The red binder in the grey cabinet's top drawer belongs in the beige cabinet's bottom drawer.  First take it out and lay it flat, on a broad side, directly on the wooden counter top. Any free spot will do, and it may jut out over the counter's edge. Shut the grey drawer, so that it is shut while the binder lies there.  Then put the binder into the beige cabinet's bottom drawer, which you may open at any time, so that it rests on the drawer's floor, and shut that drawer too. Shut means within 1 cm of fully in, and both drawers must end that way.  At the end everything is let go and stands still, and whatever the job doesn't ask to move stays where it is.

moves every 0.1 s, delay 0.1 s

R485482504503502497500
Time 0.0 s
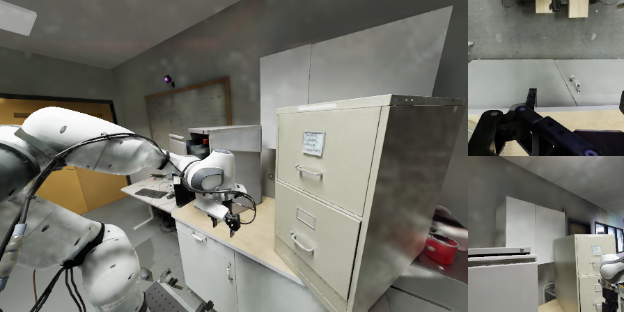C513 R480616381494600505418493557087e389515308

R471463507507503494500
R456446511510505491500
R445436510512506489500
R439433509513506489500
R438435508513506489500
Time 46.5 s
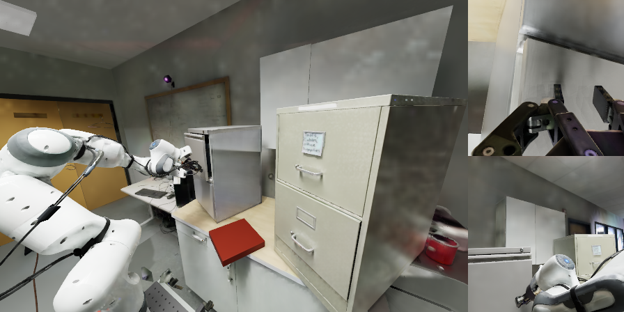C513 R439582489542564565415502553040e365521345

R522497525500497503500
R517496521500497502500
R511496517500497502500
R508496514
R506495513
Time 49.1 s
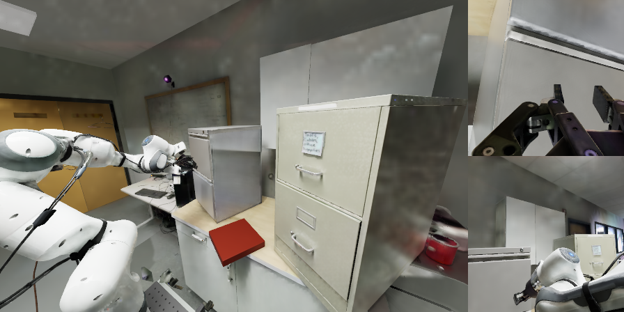C513 R429575485540562568413502550040e360522336

R496503494497502503500
R496502496498501503500
R497499498
R498499500
hold
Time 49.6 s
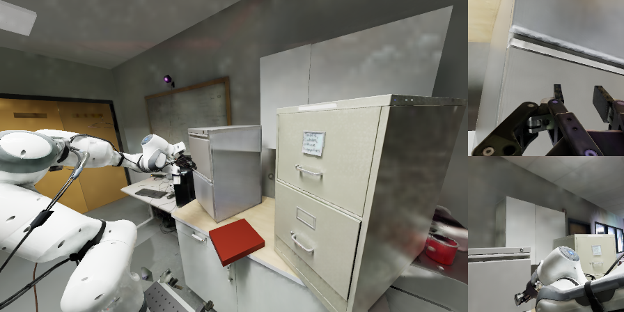C513 R428575483540564565414501551040e360523335

hold
R500500502
R500500502
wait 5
Re502499501
R502502500499500501500e505497501
R505503499497500502500e509494500
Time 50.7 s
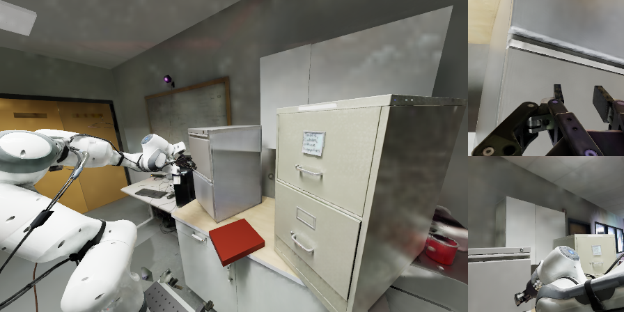C513 R428575483539565565414500551040e360522335

R509504496495500503500e516490500
R514506494493501504500e523486499
R518510491492501505500e531483499
R521515488490502507500e538480499
R525522485488503508500e544479501
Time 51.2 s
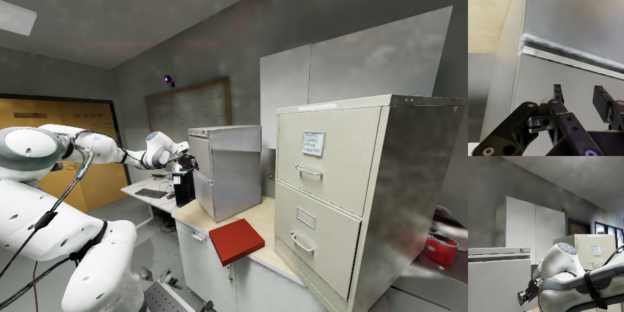C513 R434578480537572559415501553040e367519336

R531529482486505508500e550478503
R537536478484506507500e555479507
R543544474481507507500e559481510
R548552468479509506500e562483514
R553559463477510504500e564487518
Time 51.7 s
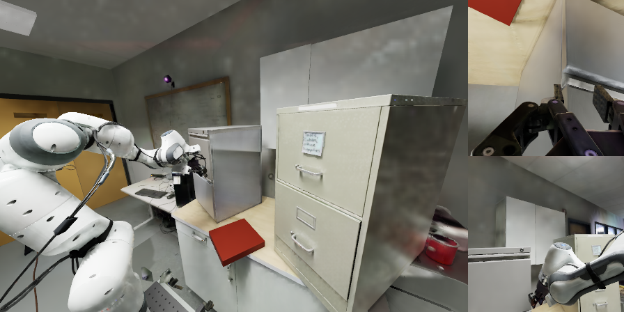C513 R450590469536585538420507559040e383513337

R558565457476511502500e565491522
R562570451474511499500e565495526
R565572445472512497500e564499530
R568572440471512493500e562504534
R571570435470512490500e559509538
